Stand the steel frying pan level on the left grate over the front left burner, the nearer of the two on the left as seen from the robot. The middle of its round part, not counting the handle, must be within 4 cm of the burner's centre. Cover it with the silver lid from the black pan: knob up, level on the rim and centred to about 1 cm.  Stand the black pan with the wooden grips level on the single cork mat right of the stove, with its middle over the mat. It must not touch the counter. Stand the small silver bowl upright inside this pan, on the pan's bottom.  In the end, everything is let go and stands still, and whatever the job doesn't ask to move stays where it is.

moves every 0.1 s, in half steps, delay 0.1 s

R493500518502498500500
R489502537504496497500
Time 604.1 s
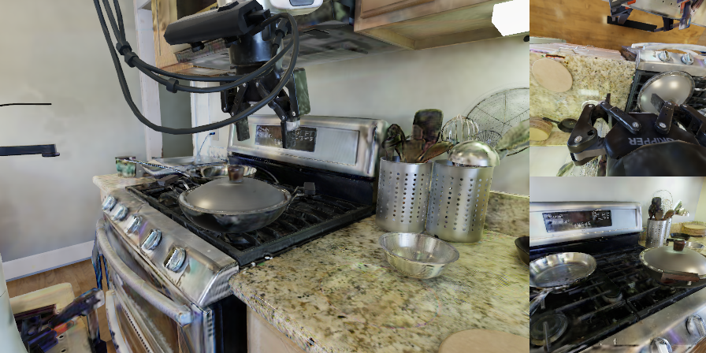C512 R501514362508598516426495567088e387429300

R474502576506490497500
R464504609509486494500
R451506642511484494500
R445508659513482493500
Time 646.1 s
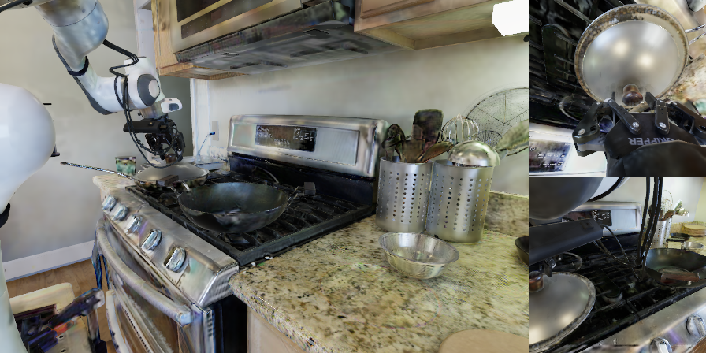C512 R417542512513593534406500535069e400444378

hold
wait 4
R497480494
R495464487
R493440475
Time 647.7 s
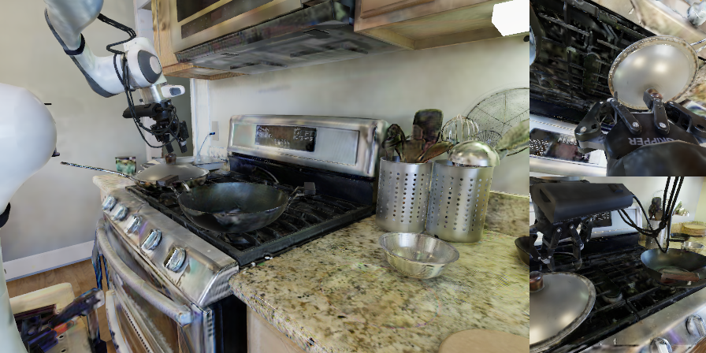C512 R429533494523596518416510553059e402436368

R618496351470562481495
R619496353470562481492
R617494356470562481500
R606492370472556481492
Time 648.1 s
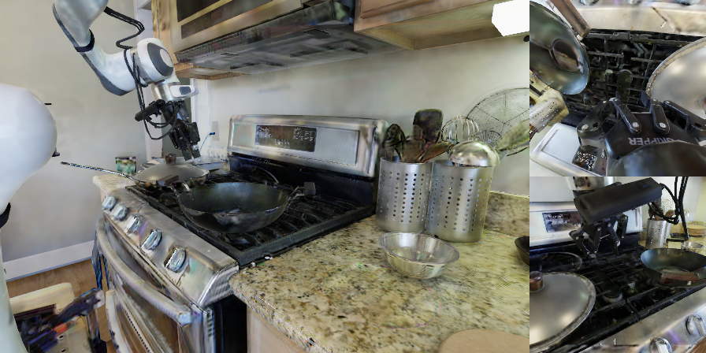C512 R447535473531595494436526572049e405434365

R596490386476550482500
R573488415483538483500
R557488436487530484500
R537486460491520487500
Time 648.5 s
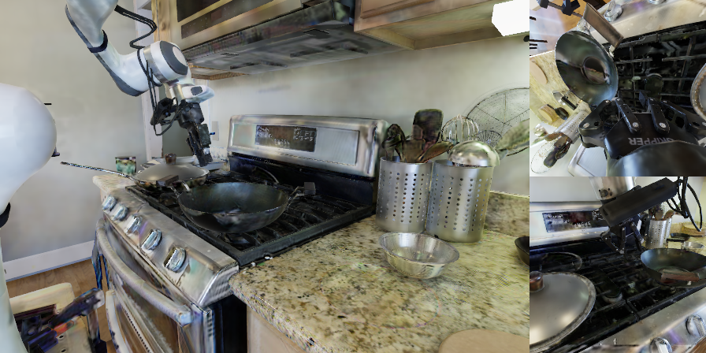C512 R459536458532592476454537580044e407434364

R524486477494514489500
R518486486496510491500
R516484489496508491500
R517484491498508490500
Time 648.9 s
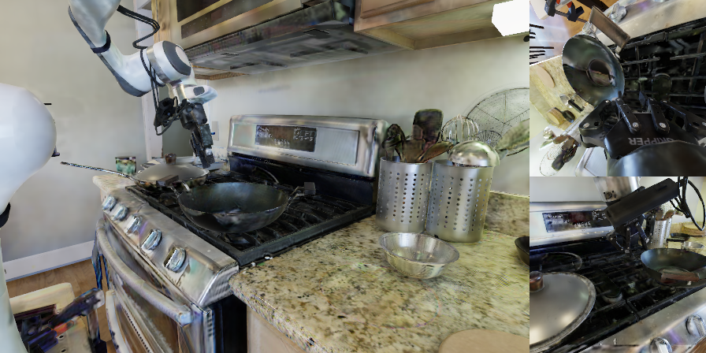C512 R461536455532591473457540581044e407434364

R517484493498508490500
R513486495499506492500
R508488499499502494500
R504490501
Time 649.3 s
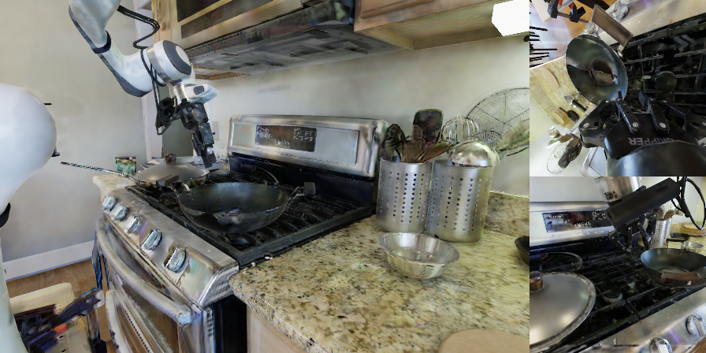C512 R463535453534590471461541582044e407434364

R500494502
R498498502
hold
hold
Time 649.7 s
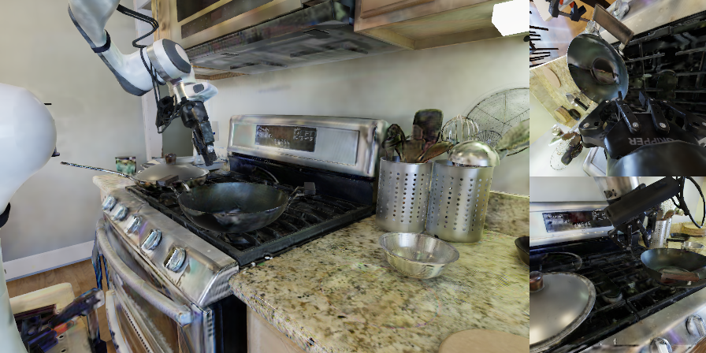C512 R463534454535589471462542582044e407434364

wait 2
R505516495
R509532492
R519560484
R526586479
R532598476
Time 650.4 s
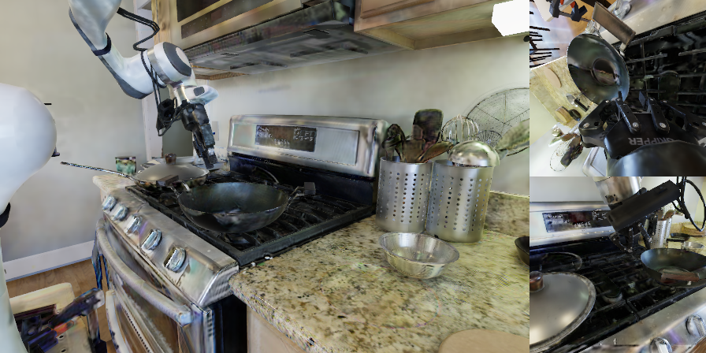C512 R464537452535589470462543582044e407434365

R534600475
R530586478
R525574483
R518556488
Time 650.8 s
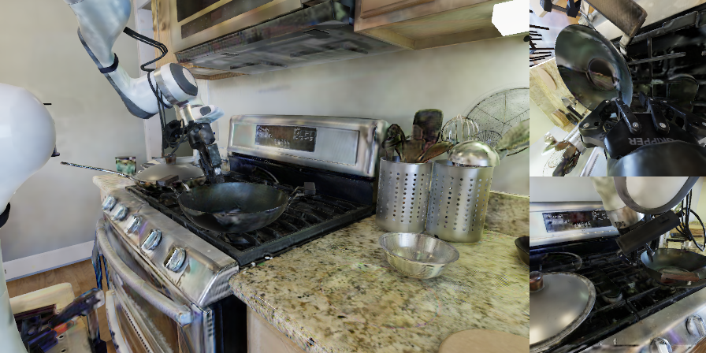C512 R469550448536588469462544581044e407436369

R513542493
R507528497
R502520500505500503500
R500514502505500503500
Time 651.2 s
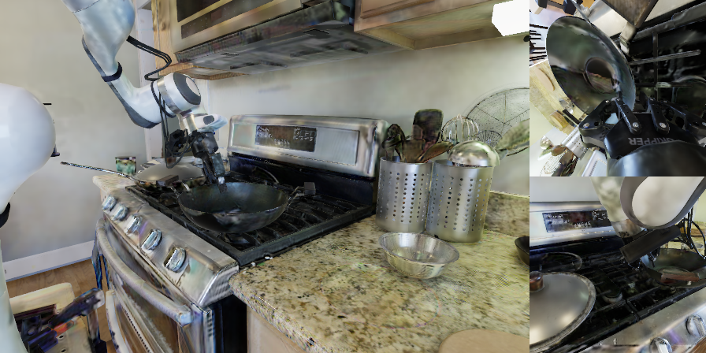C512 R471555447536588469462545581044e407438370

R500512502505500503500
R500512502505500503460
R500512502505500503460
R498512502505500503461
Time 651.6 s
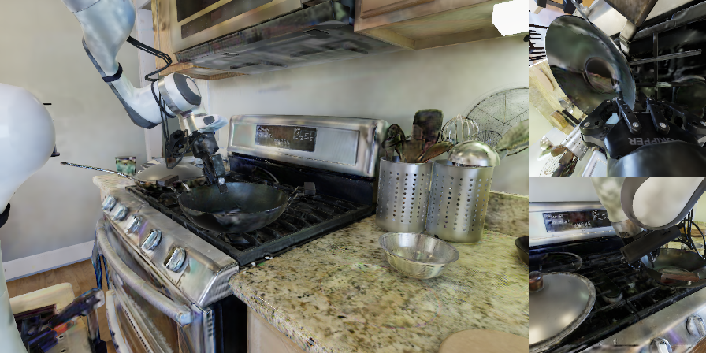C512 R471555447536588469462544581035e407438370

R496510501503500504471
R494506501503500504481
R494502499500500502491
R495498497
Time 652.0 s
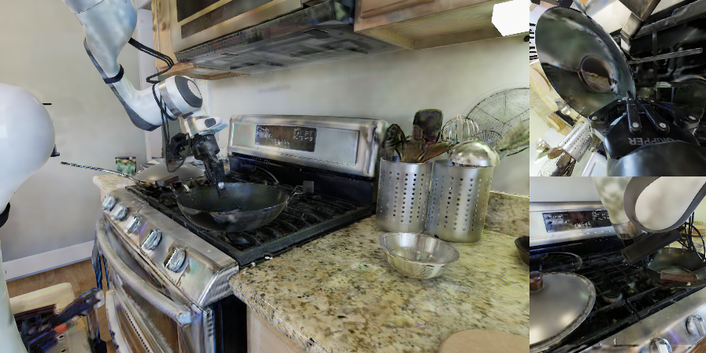C512 R472557447536589471462542582004e408438370

R493498497
R493498497
R493498497
R493498497
R493498497
R495498497
R495478497
R497458496
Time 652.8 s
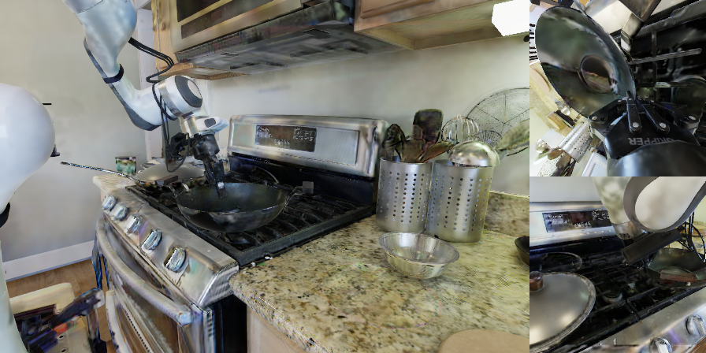C512 R471557447535589471462542582004e408437370

R499444496
R506430497
R512434498
R516442497
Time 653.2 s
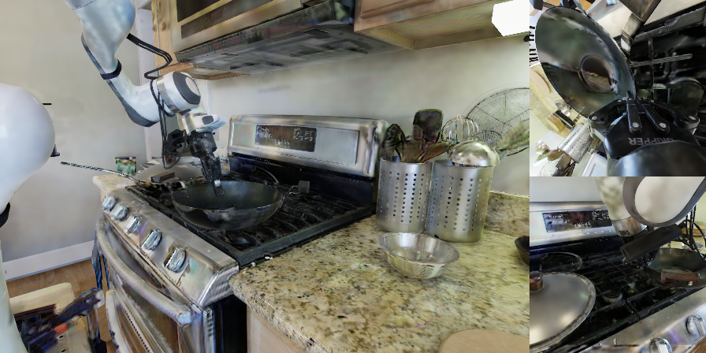C512 R469555447533590471461541583004e408436369

R518452499
R520460498497498494497
R520464500497498494497
R520466500497498494497
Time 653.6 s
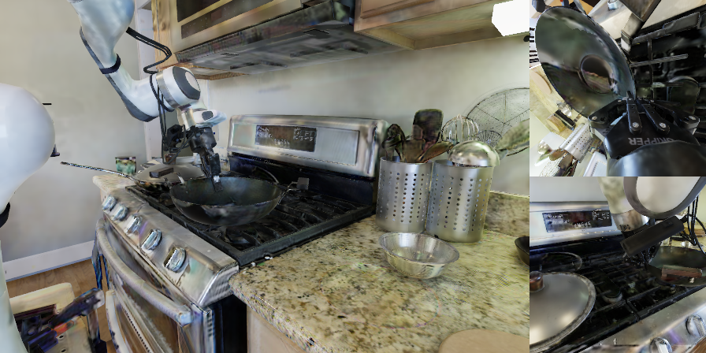C512 R469552447532590471462540583004e409435367

R520466500497498494497
R521472502499498494497
R517482503
R509492502
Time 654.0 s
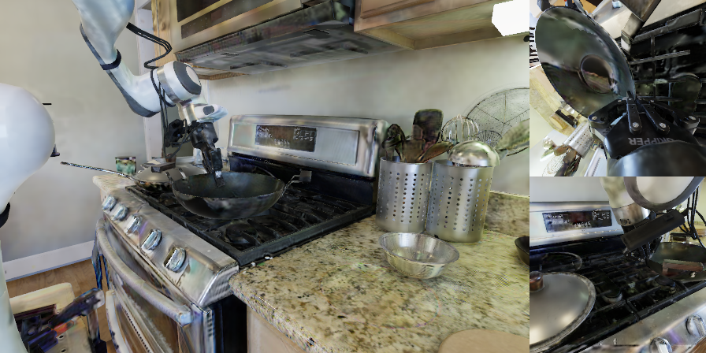C512 R471548447534589471462541583004e409435366

hold
R498504500
R498506500
R500506500
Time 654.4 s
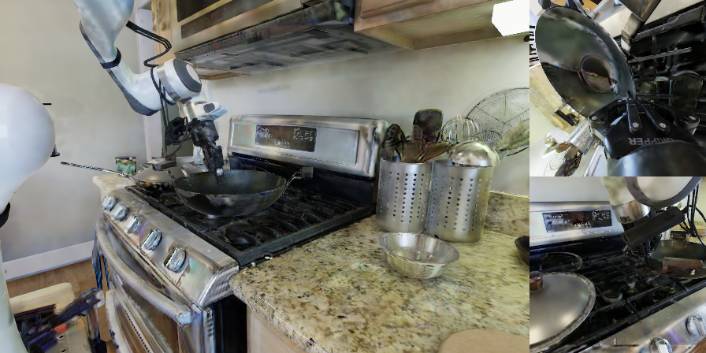C512 R471547447535589471462542583004e409434365

R502506500
R504506499
R502506500
R502504500
hold
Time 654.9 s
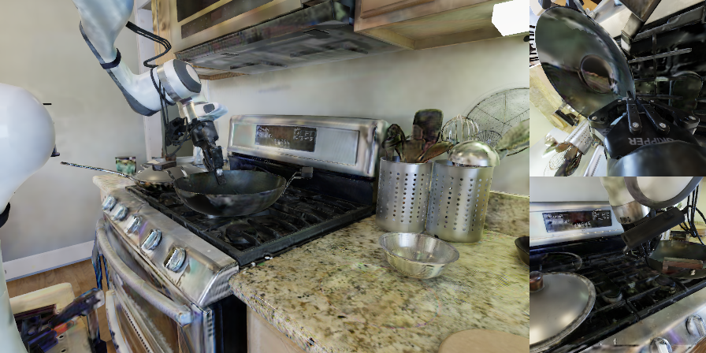C512 R471548447535589470462542582004e409434366

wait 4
R514500487
R527500472
R552502441
R571502415
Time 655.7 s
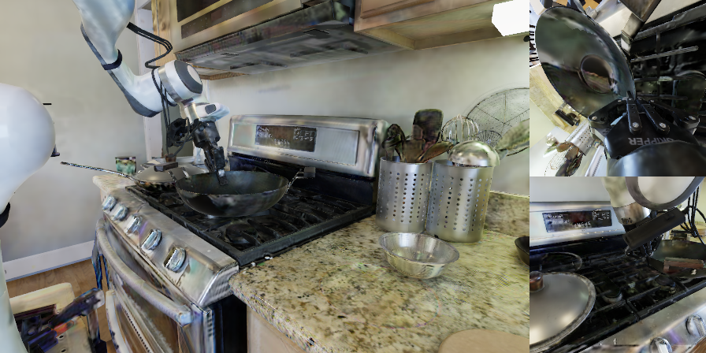C512 R474548445536588469463543582004e410434365

R584500395
R587498382505498505497
R585498378505498507497
R579500379507498507497
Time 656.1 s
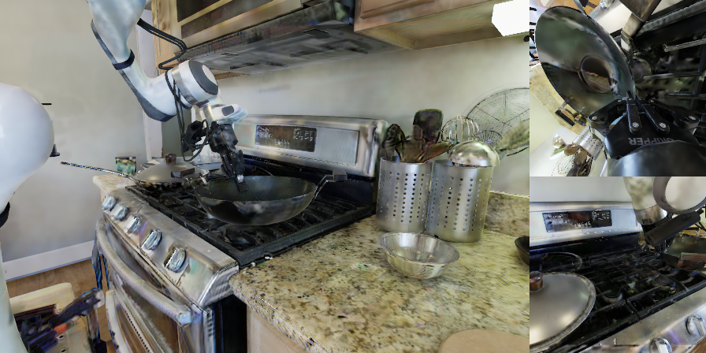C512 R489549431537587467464546581004e414432360

R576502384507498507497
R576504388509498504497
R577506392509496504497
R580508393509496504497
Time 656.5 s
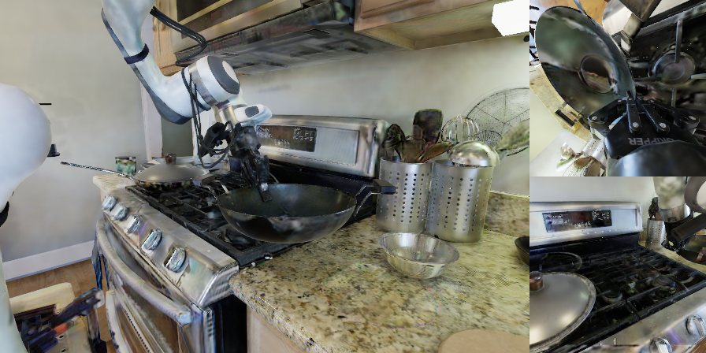C512 R504550412536587467464546581004e420428351

R580510395509498504497
R582508397509498504497
R585508398507498503497
R587508400506498501497
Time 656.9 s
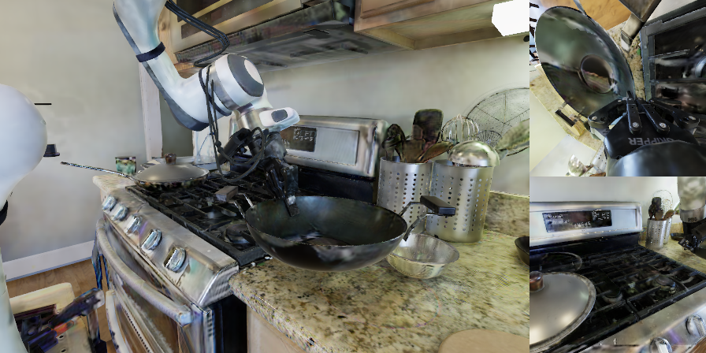C512 R518552394535588467463545581004e424427346

R591508401506498501497
R596508403508498499497
R599510402506498499497
R603512401506498497497
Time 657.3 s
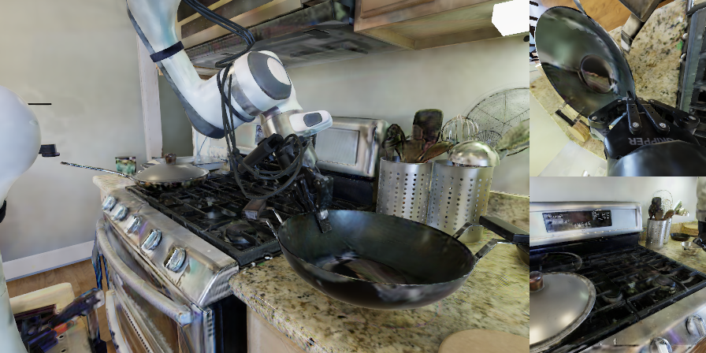C512 R531553376533589469462543582004e428427343

R608512402
R610514406
R615512407
R619508410
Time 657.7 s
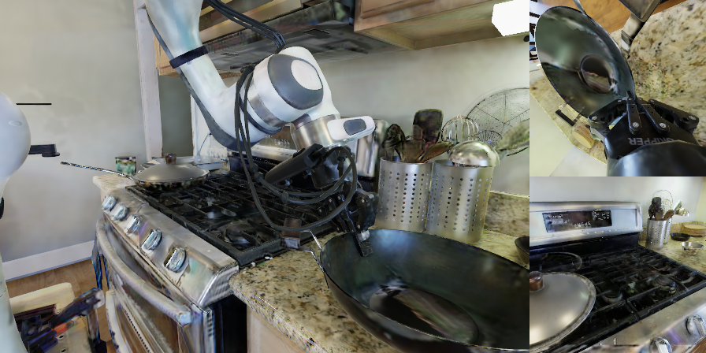C512 R543556358533590470461542582004e433429345

R615508421503500493497
R611508430503500493497
R591520454503500493497
R574532474505500493497
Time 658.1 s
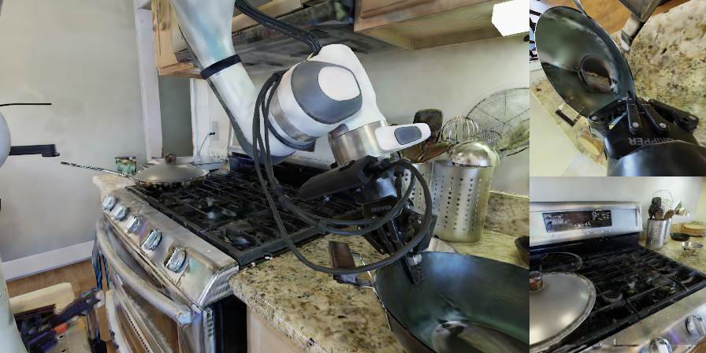C512 R556558343532589469461542582004e441433349

R554536496505500493497
R540534509505500493497
R533520514507500493497
R531508512507500493497
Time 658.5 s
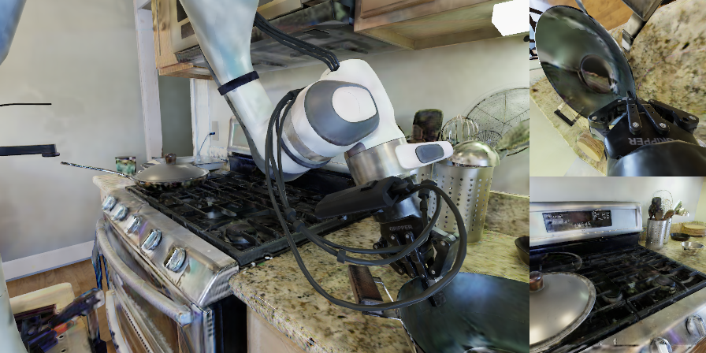C512 R560563340532589468460544581004e446437352

R525506512509502492497
R520506508509502494497
R520506508509502494530
R520506508507502495530
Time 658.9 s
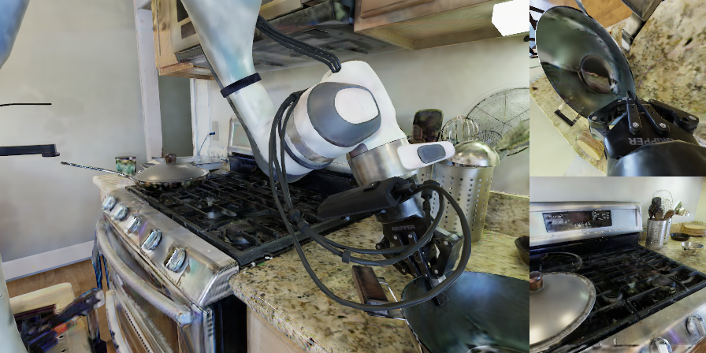C512 R561563340533589468460544581005e447438353

R516508507505502495528
R501514506504502499518
R493518503502502500508
R492512501
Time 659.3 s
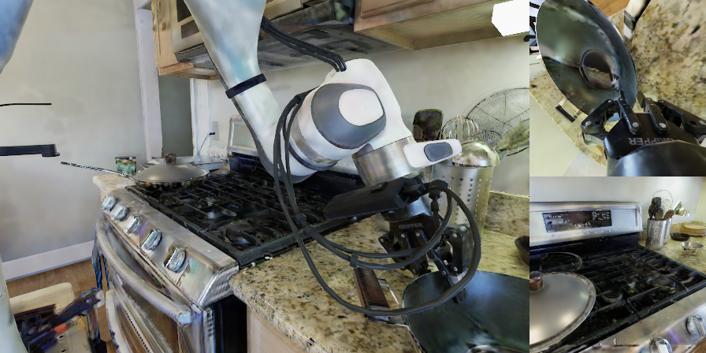C512 R564563341535589470461543582035e448438353

R494506499
R492502500
R494498499
R494498499
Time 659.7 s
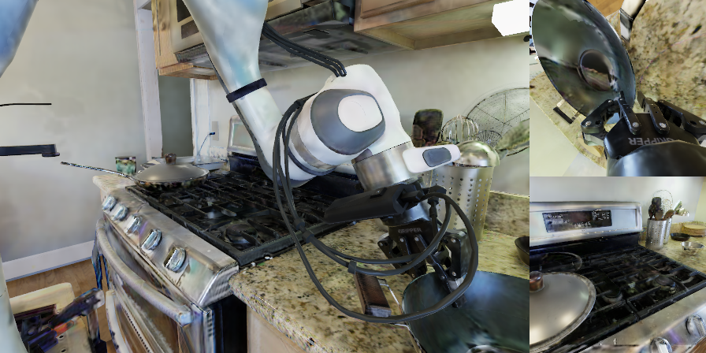C512 R564564341535589470461543582035e449439354

R494498499
R494498499
R494498501
R494496501
R496496501
R496496501
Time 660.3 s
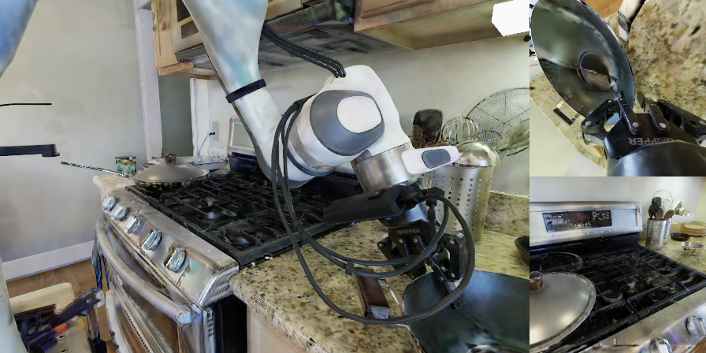C512 R564565341535589470462543582035e449439354

R496496501
R498496500
hold
hold
hold
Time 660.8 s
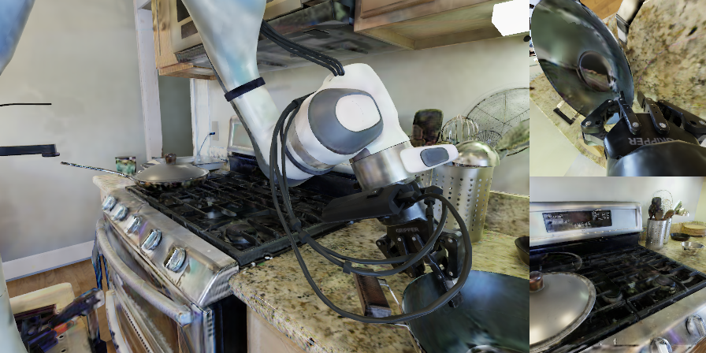C512 R564564341535589471462542582035e448439353

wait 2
R493482505
R486462511
R471432530500496502500
R460408544501492506500
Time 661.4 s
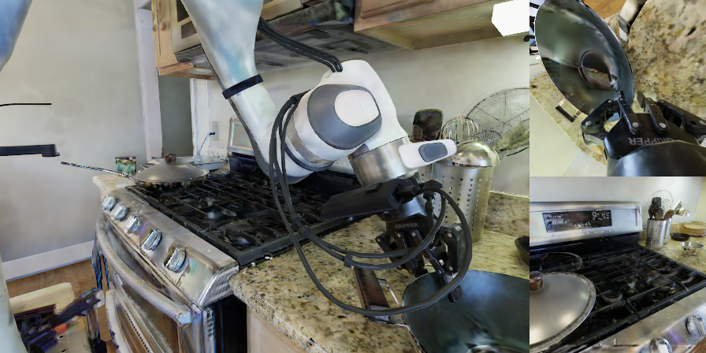C512 R563562342536588470462543582035e446437352

R457410585499472514500
R461420617498452521500
R467450649497434527505
R475472668493422530505
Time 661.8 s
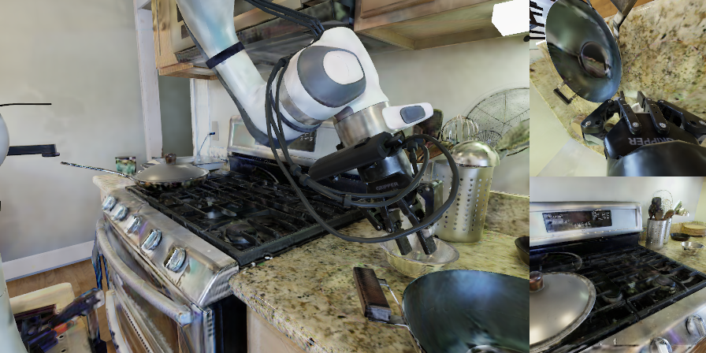C512 R558550355535590475447541574035e439432347

R484488662493424530506
R494498650491430526500
R503502611492446522500
R511508579493460516500
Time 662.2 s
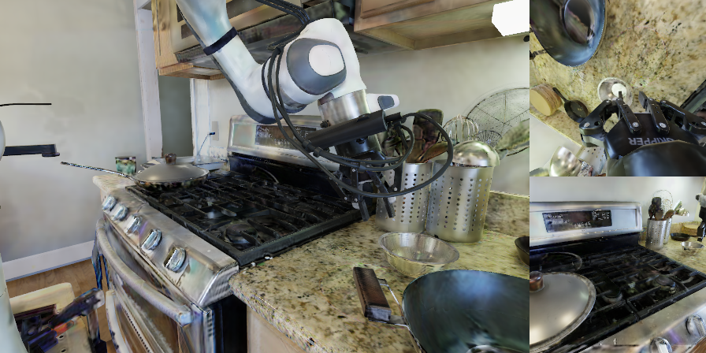C512 R553546380531594486419533548041e437431346

R516512544494476511500
R518514521495486507500
R516514509497494507500
R513512506497496507500
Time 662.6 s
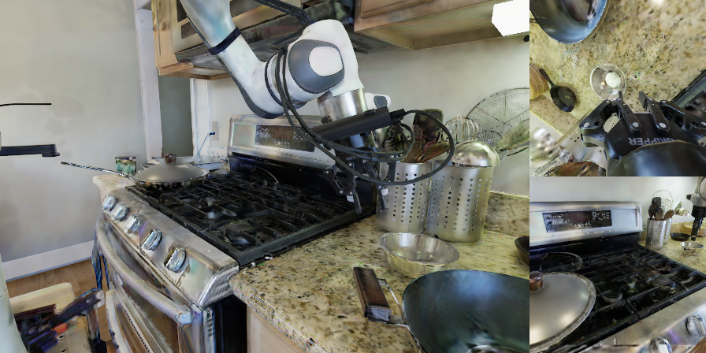C512 R553546387529595488412531536041e438432349

R511512506
R512512508
R512512508
R509510506
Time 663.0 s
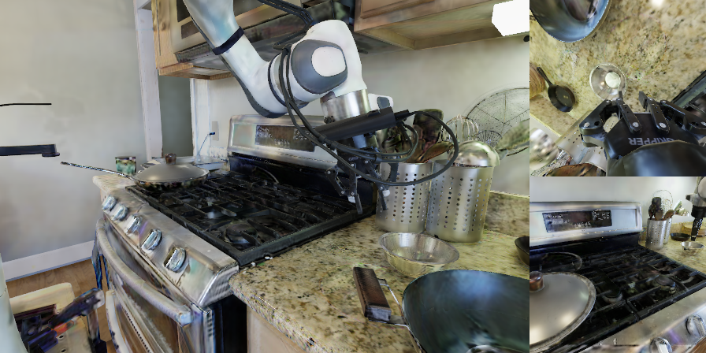C512 R554547387527595488411530535041e439433349

R505506503
hold
hold
R498496498
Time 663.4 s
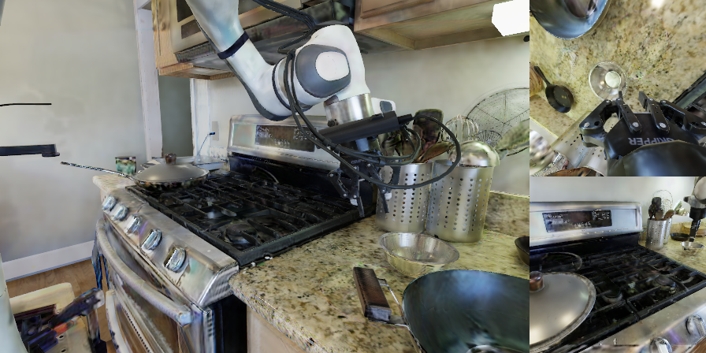C512 R555548388527596487411529535041e440434351

R498496498
R496496499
R496496499
R496496499
R496496499
R496496499
R496498499
R496498499
R496500499
R496500499
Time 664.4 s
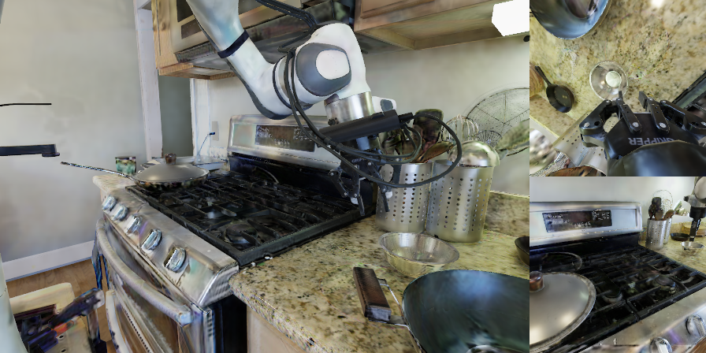C512 R555548388527596488411529535041e440434351

R496502499
R496502499
R504520497
R511538494
R525568491
R539592491
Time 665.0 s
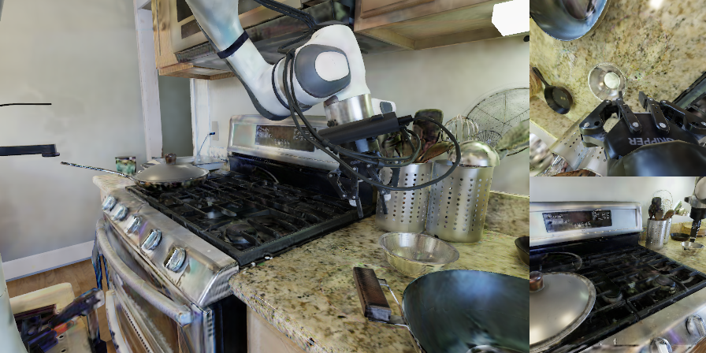C512 R554549387525596488411528535041e441434351

R546600493
R546600495
R543578500
R542558504501500494500
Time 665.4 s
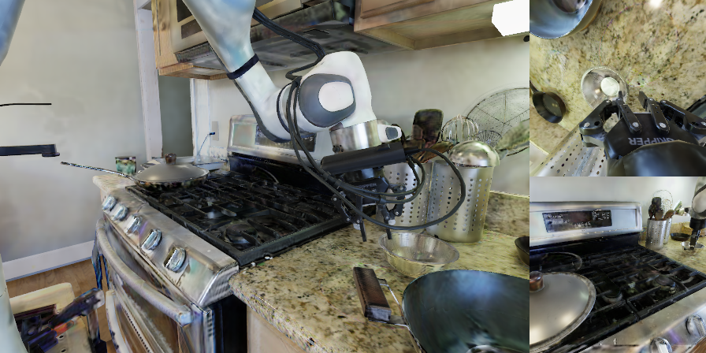C512 R556562384524596488410527535041e446438355

R536534509501500494500
R532520510
R529512511
R526508509
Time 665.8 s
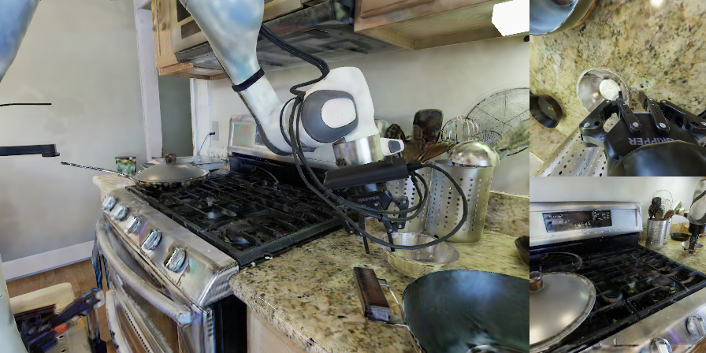C512 R558566384525596487411528535041e449441357

R524510510501500496460
R524510508501500496460
R522512506499500496462
R515510503500500498473
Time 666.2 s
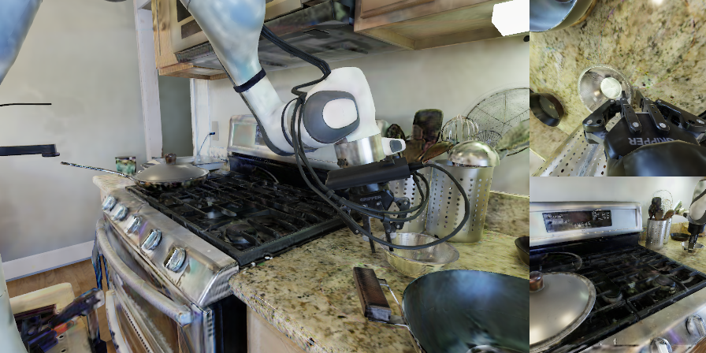C512 R560566385526596488411529536023e449442358

R509506502500500498483
R504502501500500500493
R496504499
R494506499
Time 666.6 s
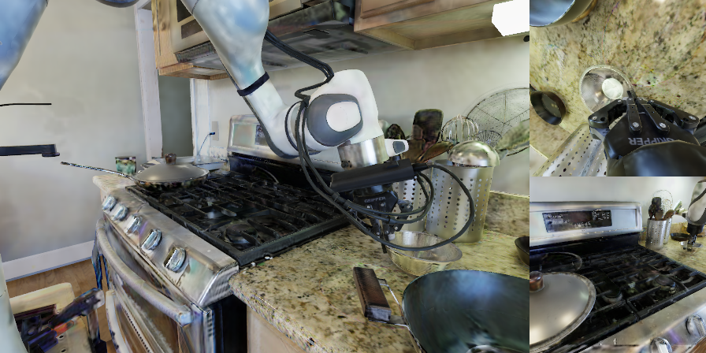C512 R562567385528595488411530536004e450443359

R492506500
R492506500
R492506500
R494506499
R494504499
R494492499
R494480499
R493460497
R494442499
R494434499
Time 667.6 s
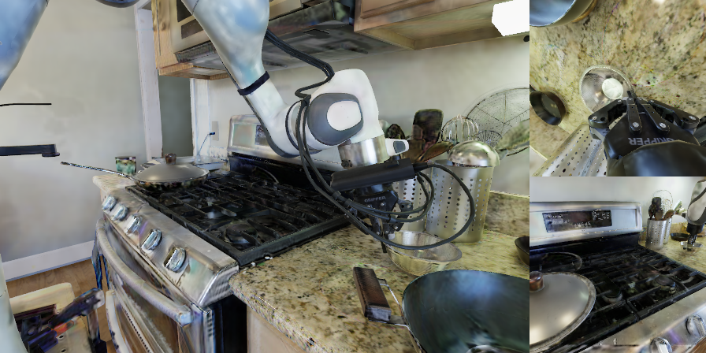C512 R562567385526596488411529535004e450443359

R498430500
R500436500
R502446498
R503456495
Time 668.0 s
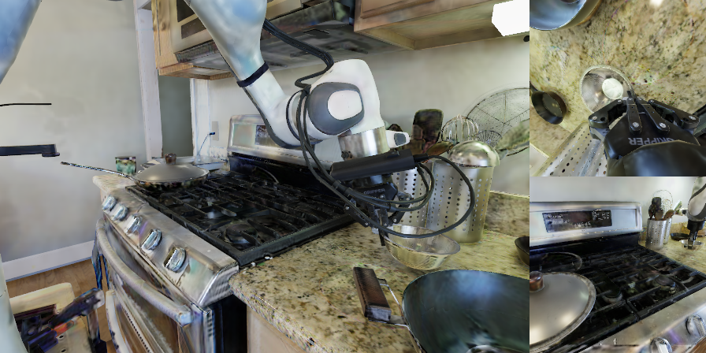C512 R561563386525596488411528536004e449441357

R503460495
R503462495
R503464495
R501474494
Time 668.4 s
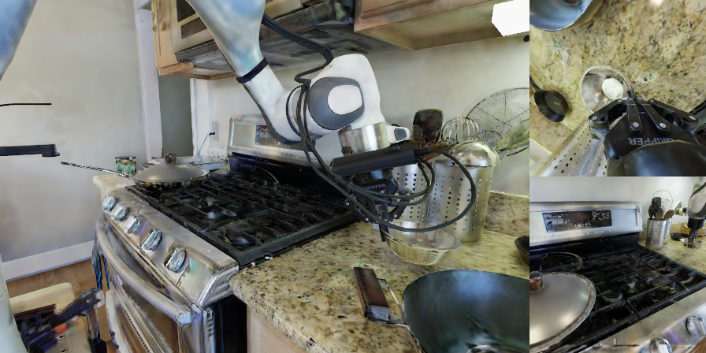C512 R561560386525596488411528536004e448440356

R499486494
R497498494
R497506496
R498508498
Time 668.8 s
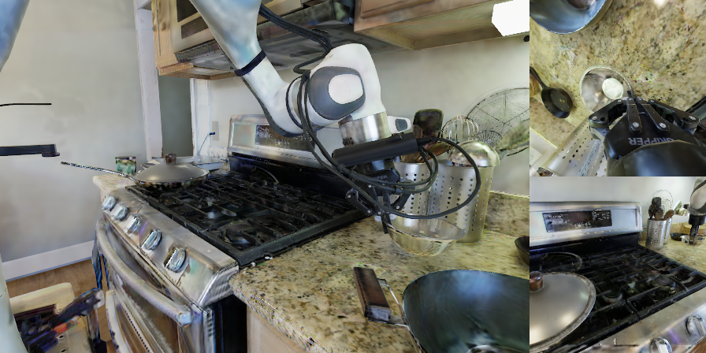C512 R562557385526596488411529535004e447439355

R500506500
hold
R502502502
R504500501
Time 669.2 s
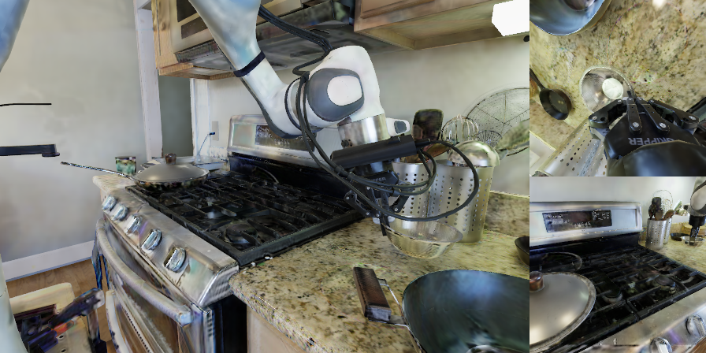C512 R561557385526596488411529535004e447439355

R504500501
R504500501
R504500501
R504486489500504498497
R505470475500508498497
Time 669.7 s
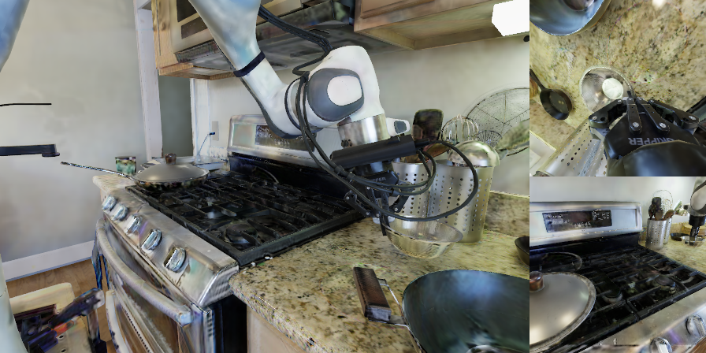C512 R561557385526596487411529536004e447439355

R504440446500516498497
R502414422500522500497
R495406389500528502497
R491406365503532504497
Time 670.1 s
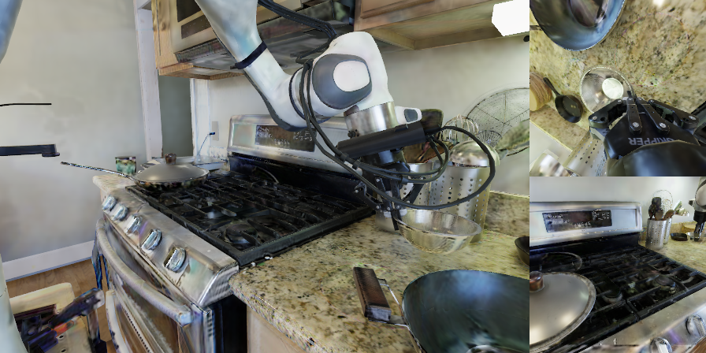C512 R564550377528595484415532542004e445437352

R487432346503534506497
R486458338503536506497
R485494336503536506497
R488520339501536504497
